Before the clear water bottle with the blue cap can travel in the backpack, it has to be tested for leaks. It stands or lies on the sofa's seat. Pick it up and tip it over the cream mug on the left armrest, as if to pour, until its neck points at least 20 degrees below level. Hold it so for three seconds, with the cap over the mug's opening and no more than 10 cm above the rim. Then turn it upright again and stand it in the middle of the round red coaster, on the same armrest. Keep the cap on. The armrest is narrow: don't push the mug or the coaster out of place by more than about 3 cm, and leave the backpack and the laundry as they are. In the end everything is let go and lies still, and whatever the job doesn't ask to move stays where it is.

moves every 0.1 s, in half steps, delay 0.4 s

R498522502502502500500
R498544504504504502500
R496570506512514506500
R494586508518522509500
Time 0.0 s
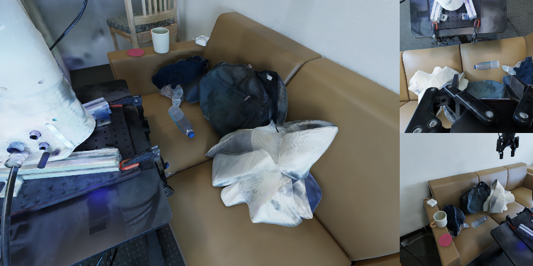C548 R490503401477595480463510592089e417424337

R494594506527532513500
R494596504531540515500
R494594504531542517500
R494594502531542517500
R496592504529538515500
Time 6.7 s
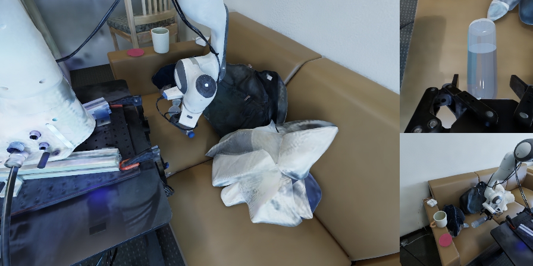C548 R483657414476586544585497552089e482489377

R497530520
R497526518
R497522516
R499520514
R499520514
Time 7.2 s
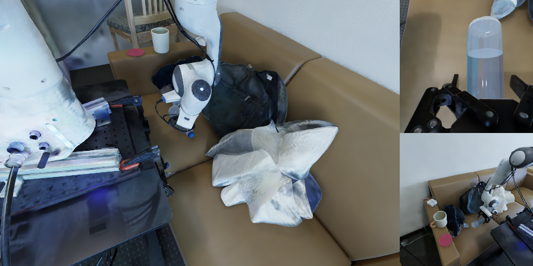C548 R481665419476587543585497552089e481498381

R499518514
R498516512
R500510508
R500506506
R502502504
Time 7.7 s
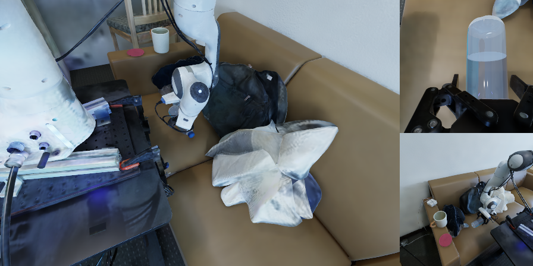C548 R479668422476587543585497552089e480502382

hold
hold
hold
hold
hold
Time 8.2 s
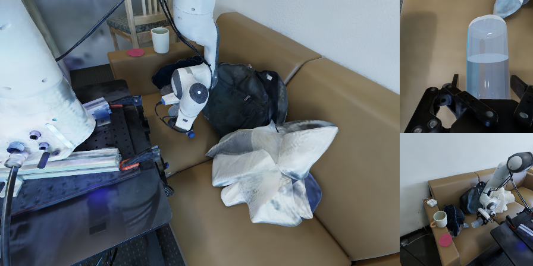C548 R479670423477587543585497553089e480504383

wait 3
R500500500500500502460
R500500500500500502460
R500500500500500502460
R500500498500500502460
R500500498500500502460
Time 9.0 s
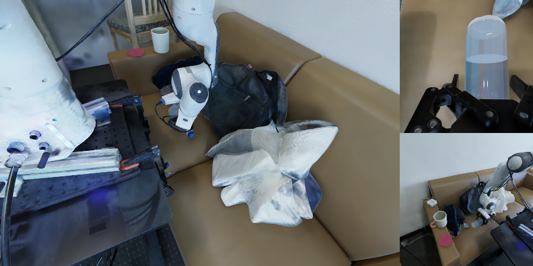C548 R479670423477587543585496553088e480504383

R500500498500500500460
R500500498500498500460
R500500498500498500460
hold
hold
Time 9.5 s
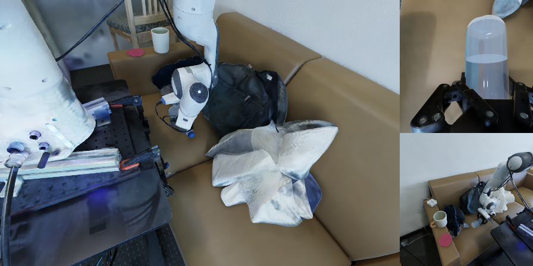C548 R479670423477587543585497552065e480504383

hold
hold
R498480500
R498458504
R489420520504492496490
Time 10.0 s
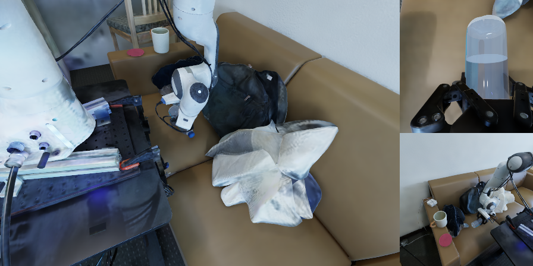C548 R479670423477587543585497553065e480503383

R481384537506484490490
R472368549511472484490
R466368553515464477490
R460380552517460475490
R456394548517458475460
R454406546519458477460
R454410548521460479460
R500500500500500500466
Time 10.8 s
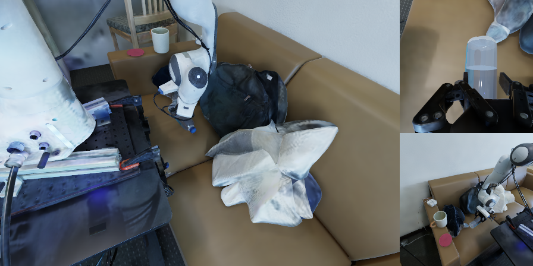C548 R477656432477586546577487563054e477493385

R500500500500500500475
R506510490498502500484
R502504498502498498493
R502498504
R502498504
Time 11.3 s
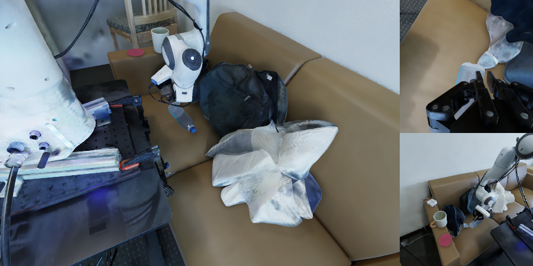C548 R472646440476585547562476575011e472483388

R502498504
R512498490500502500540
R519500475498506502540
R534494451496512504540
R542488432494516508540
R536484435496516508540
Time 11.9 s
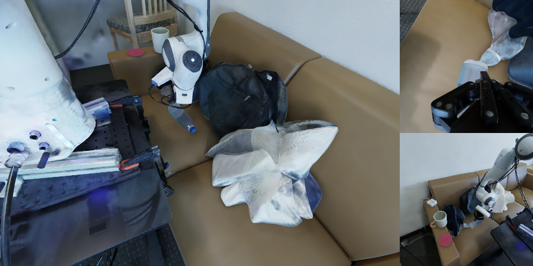C548 R472647438476585546563477574001e472484387

R532478433496516510540
R528470439498516510540
R522466443498514508540
R514464457500512508535
R509470464498512508527
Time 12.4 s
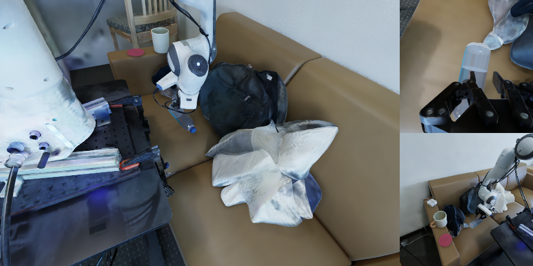C548 R480649430479587544568480571041e475484385

R505476470498512508518
R503480474498512506510
R503480476500510506500
R503482478500510506500
R503482480500510506500
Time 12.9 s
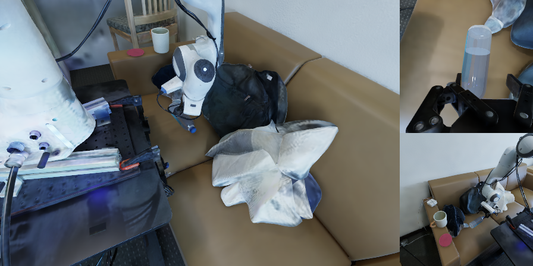C548 R485648420480588544574484566084e478482380

R503482482500510506500
R503482482500510506500
R499482486502508506500
R496482490502506506500
R494482494502504504500
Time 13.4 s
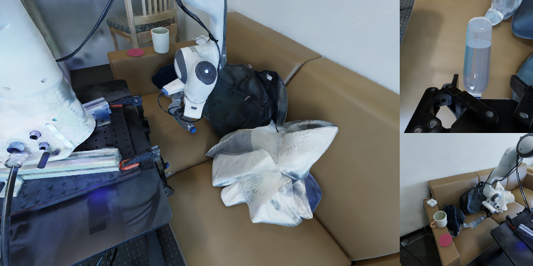C548 R487649417481588543577486562089e479482379

R492482496502504504500
R492482496
R492482496
R494480496
R498482498
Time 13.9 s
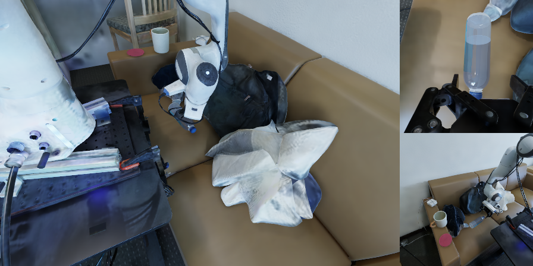C548 R489649415482588543579487560089e479482378

R500486500
R500492500
hold
hold
R498504500
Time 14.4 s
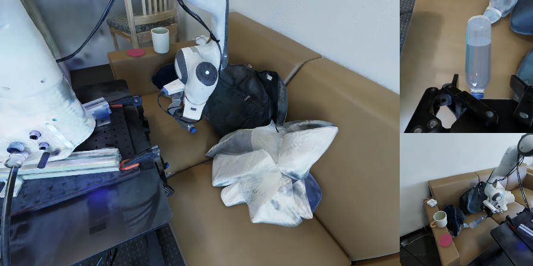C548 R488647414481588544580488559089e479481378

R500506502
R500504502
R500504502
R500504502
R500504502
R500504502
R500504502
R493530516
R485554531500500502500
R482570541
R480588547
R480594549498502502500
R484592547
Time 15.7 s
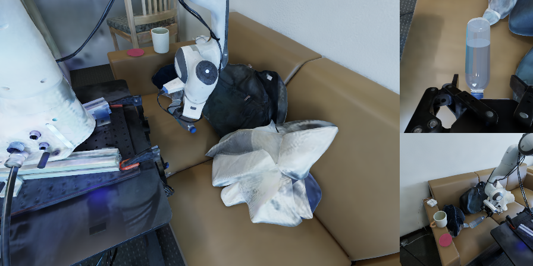C548 R487646415480587544580488559089e479480378

R493572536
R497562532498506498500
R501552528498506496500
R503546526498506496500
R503544522498506496500
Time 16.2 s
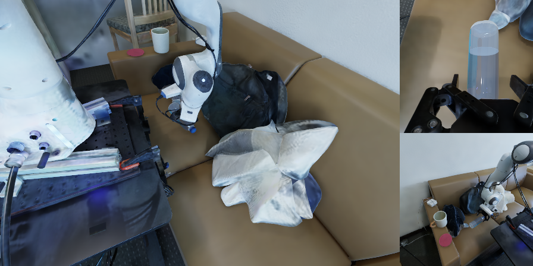C548 R482658422477586545579490561089e479491382

R501540518496506496500
R501536514496506496500
R500534512496504496500
R502532512496504496500
R502532512494504496500
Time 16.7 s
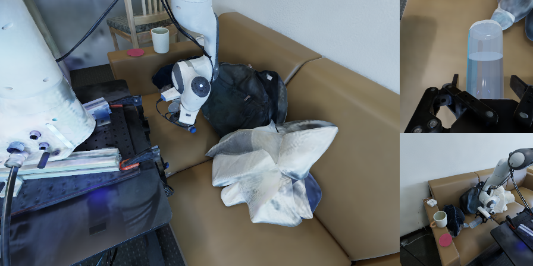C548 R480664427477586546579490560089e478499385

R502528510494504496500
R502524506494504496500
R504520502494504496500
R506518498494504496500
R506516498496504496500
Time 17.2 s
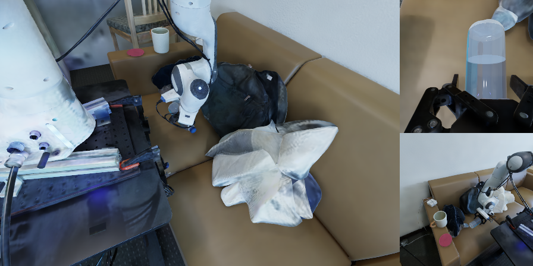C548 R479668429477586546579490560089e477502386

R506516498496504496500
R504514498496504496500
R502510500
R500506500
hold
